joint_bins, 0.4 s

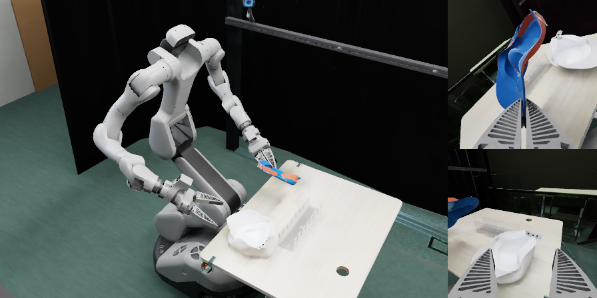R joints -109 -20 40 -125 19 -27 48, 299 -363 180, 82 38 -42, 42 -91 0, 119. L joints 99 38 24 -141 16 37 -2, 313 54 139, 82 -38 -43, -56 -64 -52, 5. Base. Camera 1012 -1356 1321, -47 68 -56, 82 57 0

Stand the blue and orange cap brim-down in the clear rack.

128 128 128 128 128 128 128 253 115 108 129 150 104 99 124 0 128 128 128
